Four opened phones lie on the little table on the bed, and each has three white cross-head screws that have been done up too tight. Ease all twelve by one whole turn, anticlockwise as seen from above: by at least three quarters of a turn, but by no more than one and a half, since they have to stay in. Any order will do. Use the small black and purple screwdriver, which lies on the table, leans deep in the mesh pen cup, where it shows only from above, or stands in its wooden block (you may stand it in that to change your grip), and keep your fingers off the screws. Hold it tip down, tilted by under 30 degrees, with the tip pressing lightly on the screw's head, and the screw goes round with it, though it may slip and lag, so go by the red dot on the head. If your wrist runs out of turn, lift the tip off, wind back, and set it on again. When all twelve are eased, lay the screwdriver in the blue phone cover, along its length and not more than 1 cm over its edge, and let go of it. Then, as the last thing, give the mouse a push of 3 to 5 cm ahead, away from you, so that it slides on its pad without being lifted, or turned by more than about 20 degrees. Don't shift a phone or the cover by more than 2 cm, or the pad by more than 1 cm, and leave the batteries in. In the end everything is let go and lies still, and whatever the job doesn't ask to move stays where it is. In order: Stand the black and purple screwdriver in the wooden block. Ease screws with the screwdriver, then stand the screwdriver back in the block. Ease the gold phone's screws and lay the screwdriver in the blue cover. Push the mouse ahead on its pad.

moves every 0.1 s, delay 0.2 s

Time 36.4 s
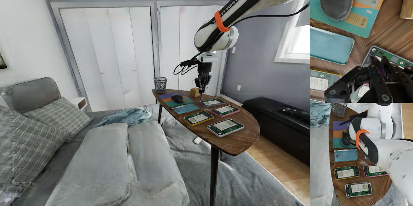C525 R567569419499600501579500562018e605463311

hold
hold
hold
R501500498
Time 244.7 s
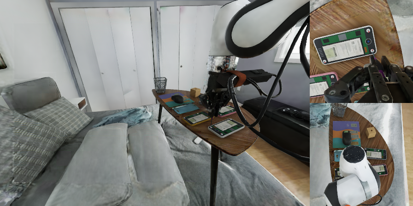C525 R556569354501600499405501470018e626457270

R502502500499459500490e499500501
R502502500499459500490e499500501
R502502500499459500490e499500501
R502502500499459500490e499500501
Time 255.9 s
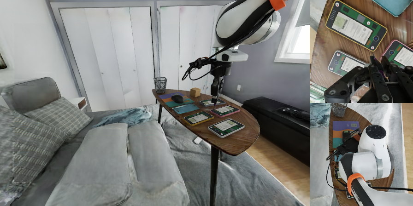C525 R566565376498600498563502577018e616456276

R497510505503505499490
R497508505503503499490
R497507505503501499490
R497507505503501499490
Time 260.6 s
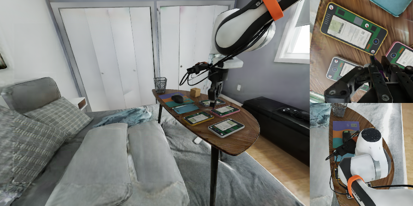C525 R566569377500600500562500578018e617456280

R500501500499483500490e499500502
R500501500499481501490e499500502
R500501500499480501490e499500502
R500501500499479501490e499500502
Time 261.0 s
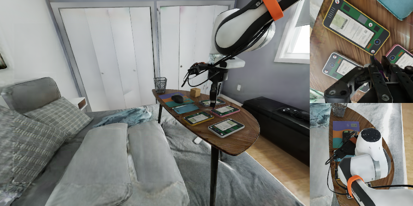C525 R566569377501600500550500586018e617456280

R500501500499478501490e499500502
R500501500499476501490e499500502
R500501500499475501490e499500502
R501501500499474501490e499500502
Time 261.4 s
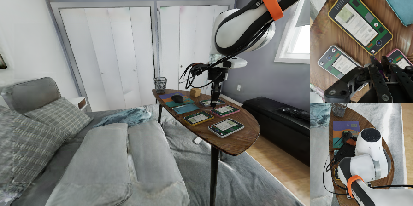C525 R566569377501600500532500595018e617456280

R501501500499473501490e499500502
R501501500499472501490e499500502
R501501500499471501490e499500502
R501501500499470501490e499500502
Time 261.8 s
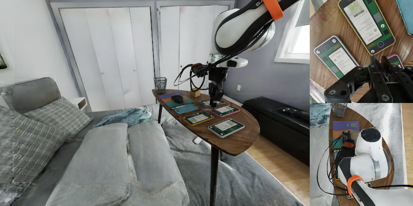C525 R566569376501600500507500600018e617456280

R501501500499469501490e499500502
R501501500499468501490e499500502
R501501500499467501490e499500502
R501501500499467501490e499500502
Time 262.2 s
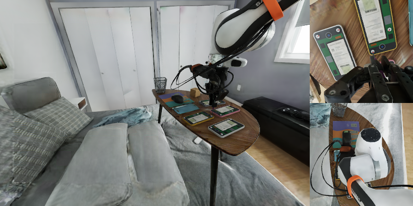C525 R566569376501600499478501598018e617456280

R501501500499466501490e499500502
R501501500499465501490e499500502
R501501500499464501490e499500502
R501502500499464501490e499500502
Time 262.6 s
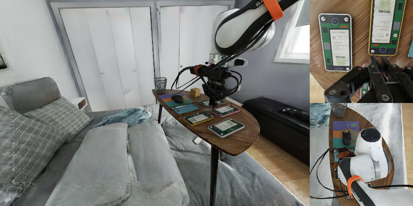C525 R566569376501600499448501585018e617456280

R501501500499463501490e499500502
R501501500499463501490e499500502
R502501500499462501490e499500502
R502502500499461501490e499500502
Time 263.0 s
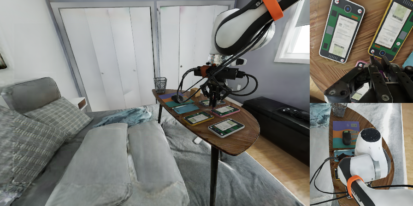C525 R566569376501600499421501562018e617456280

R502502500499461501490e499500502
R502502500499461501490e499500502
R502502500499461501490e499500502
R502502500499460501490e499500502
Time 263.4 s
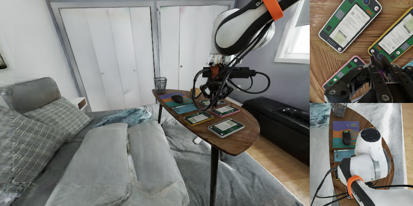C525 R566569376501600499404502528018e617456280

R502502501499460501490e499500502
R502502501499460501490e499500502
R502502501499459501490e499500502
R502502501499459501490e499500502
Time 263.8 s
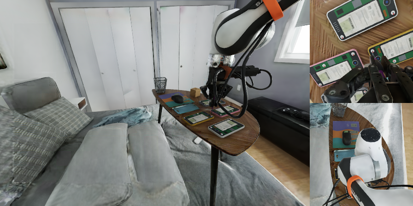C525 R566569376502600499401502490018e617456280

R502502501499459501490e499500502
R502502501499459501490e499500502
R502502501499460501490e499500502
R502502501499460501490e499500502
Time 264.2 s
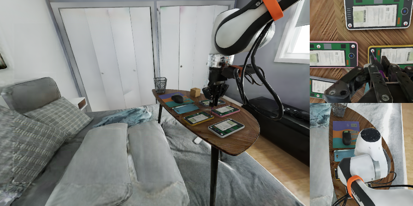C525 R566569376502600500413501452018e617456280

R502502501499460501490e499500502
R502502501499459501490e499500502
R502502501499460501490e499500502
R502502501499460501490e499500502
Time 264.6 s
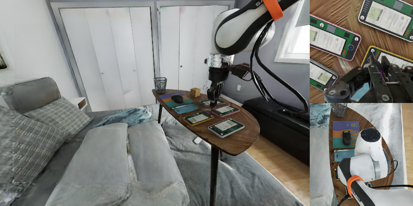C525 R566569376502600500438501422018e617456280

R502502501499460501490e499500502
R502502501499460501490e499500502
R502502501499461501490e499500502
R502502501499461501490e499500502
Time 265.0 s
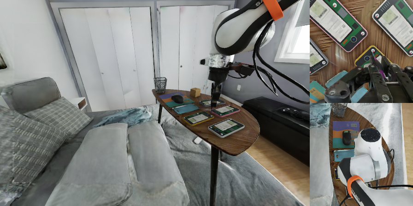C525 R566569376502600500473501404018e617456280

R502502501499462501490e499500502
R502502501499462501490e499500502
R502502501499463501490e499500501
R502502501499463501490e499500501
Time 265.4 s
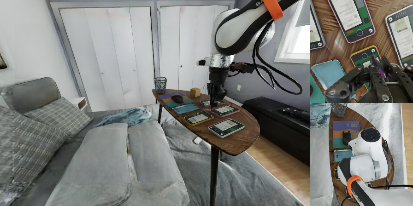C525 R566569377502600500510500400018e617456280

R502502501499464501490e499500501
R502502501499465501490e499500501
R502502501499465501490e499500501
R502502501499466501490e499500501
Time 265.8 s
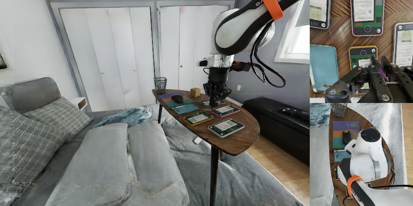C525 R566569377502600500544500410018e617456280

R502502501499467501490e499500501
R502502501499468501490e499500501
R502502501499468501490e499500501
R502502501499469501490e499500501
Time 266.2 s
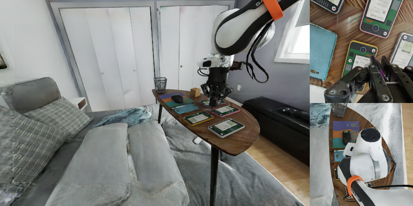C525 R566569377501600501573499432018e617456280

R502502501499470501490e499500501
R502502501499471501490e499500501
R502502501499473501490e499500501
R502502501499474501490e499500501
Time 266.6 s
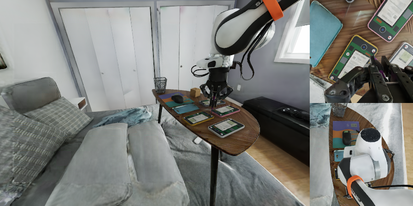C525 R566569377501600501588499452018e617456280

R502502501499475501490e499500501
R502502501499475501490e499500501
R502502501499477501490e499500501
R502502501499478501490e499500501
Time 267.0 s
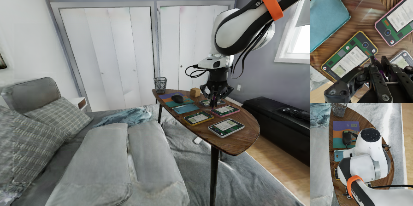C525 R566569377501600501597499475018e617456280

R502502501499479501490e499500501
R502502501499481501490e499500501
R502502501499482501490e499500501
R502502501499484501490e499500501
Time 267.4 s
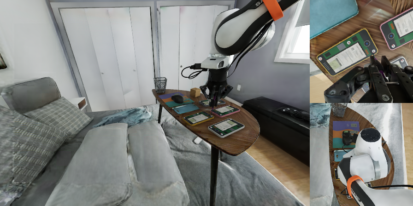C525 R566569377501600501600499495018e617456280

R502502501499485501490e499500501
R502502501499486501490e499500501
R502502501499488501490e499500501
R502502501499490501490e499500501
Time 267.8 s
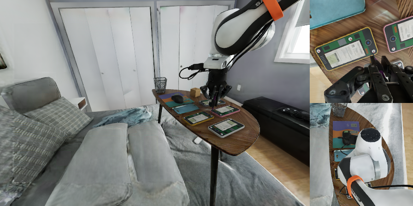C525 R566569377501600500600499509018e617456280

R502502501499491501490e499500501
R502502501499493501490e499500501
R502502501499494501490e499500501
R502502501499496501490e499500501
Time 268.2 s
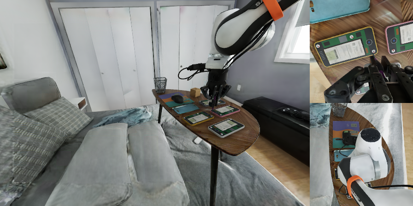C525 R566569377501600500599499517018e617456280

R502502501499497501490
R502502501
R502502501
R502502501
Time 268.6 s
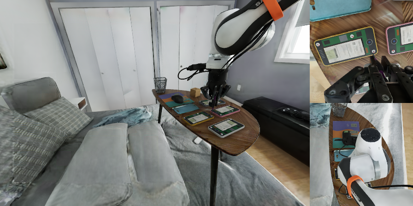C525 R566569377501600500598499518018e617456280

R502502501
R502502501
R502502501
R502502501
R502497501
R502491501
R502482505499506501490
R502472509499514501490
R501467519500535502490e502500503
R499467526500551502490e498500508
R499471532500565502490
R499476537499573502490
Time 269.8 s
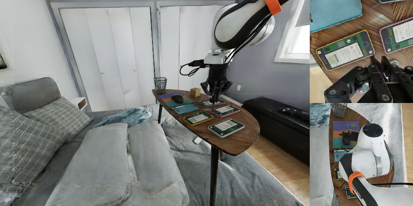C525 R567563381501600501600499491018e616456281

R499479540499577503490
R497479541499579503490
R495479541499580504490
R494478540499580504490
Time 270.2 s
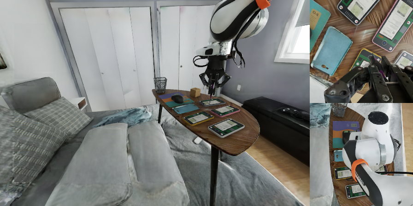C525 R568558392501600502566500425018e614456286

R494481539498580504490
R494483538498580504490
R495486537498580504490
R495488536498581504490
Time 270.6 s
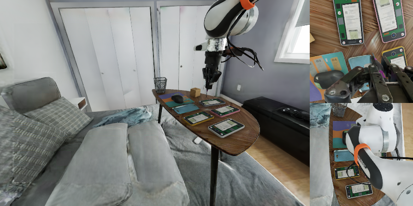C525 R569555403501600502490502401018e611457294

R495489535498578504490
R495489526499558503490
R495489526499558503490
R495489527498564503490
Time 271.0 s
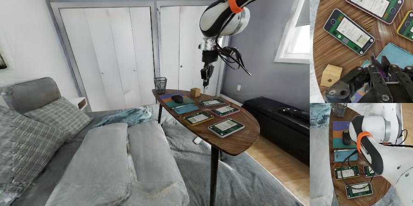C525 R569555413500600501423501436018e609459302

R496488530498573503490
R498488533498574503490
R498489526498555503490
R499489527498557503490
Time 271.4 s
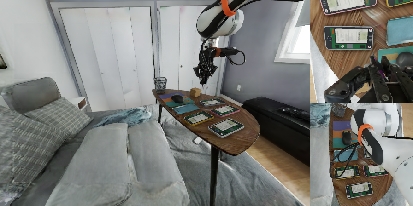C525 R568554420499600501400499498018e607462308

R499489528498563503490
R499488531498573503490
R497487534498578504490
R496488535497580504490
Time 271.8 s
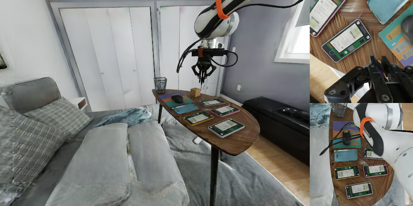C525 R569554428499600501418498557018e606464315

R495488535497580504490
R495488536497579504490
R494491535497567503490
R494494535498554503490
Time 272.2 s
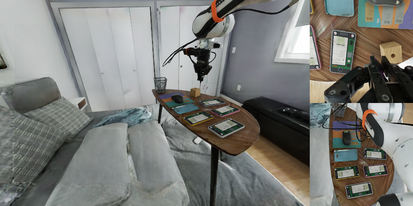C525 R569554438498600501494498600018e603469323

R494499532498534503490
R495502531499519503490
R495500524499509503490
R495497519500504502490
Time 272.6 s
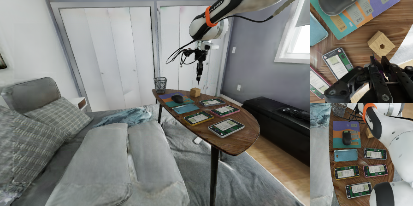C525 R569557446498600501529500596018e601474329

R495492512500502502490
R495488507
R496488503
R496488501
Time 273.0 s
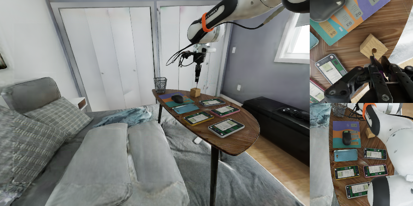C525 R569559451498600501532499595018e599478333

R496487500
R497486500
R497487500
R498491499
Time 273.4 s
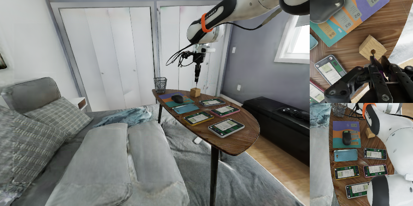C525 R569558451497600501532500595018e599479334

R499496499
hold
hold
hold
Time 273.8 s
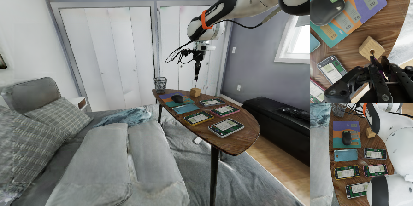C525 R568556451496600501533500594018e599479334

hold
hold
hold
hold
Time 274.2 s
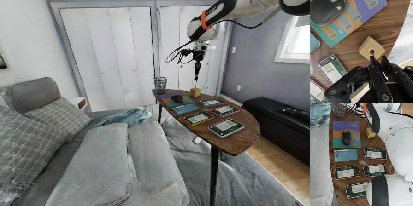C525 R568556451496600501532500595018e599479334

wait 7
R500500500
R500501500499500500490
R500504502
R501507503498500499490
R501508503
R501510504
R501512506498500499490
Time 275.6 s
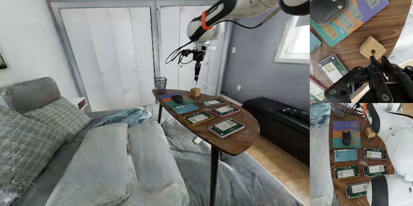C525 R568557451496600500532501595018e599479334

R501513506
R500512506
R500512507
R499513506
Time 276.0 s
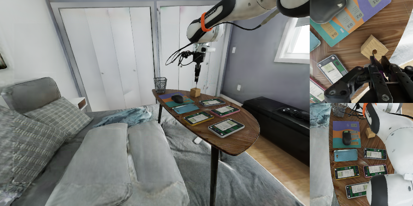C525 R569559450497600499532502595018e599479335

R499516506
R499518506
R499521507
R499524506
R499526506
R499525506
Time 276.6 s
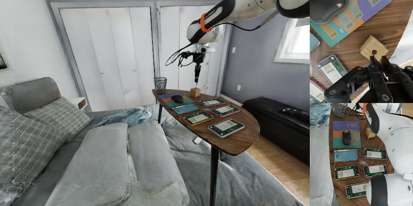C525 R569561451496600499532502595018e598480335

R499520508
R499516509
R499514509
R498512509
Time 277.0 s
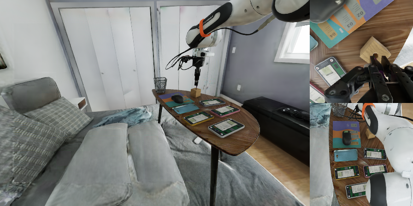C525 R569566450497600496532504595018e598481336

R498512509
R498512509
R498510509
R498508509
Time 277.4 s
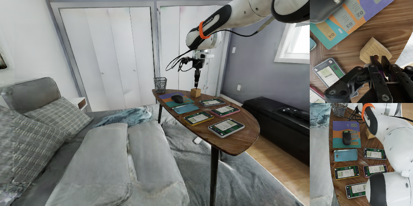C525 R569568450497600496532504595018e598482337

R498506509
R498505509
R499505507
R499504505
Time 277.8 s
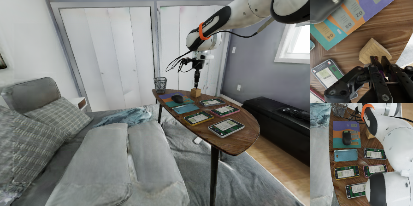C525 R569570451497600497532503595018e598482337

R499502504
R499500503
R500499502
R500498502
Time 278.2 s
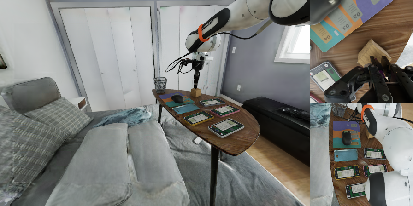C525 R569571452497600498532503595018e597483337

R500498502
hold
hold
hold
R500500499499500499523
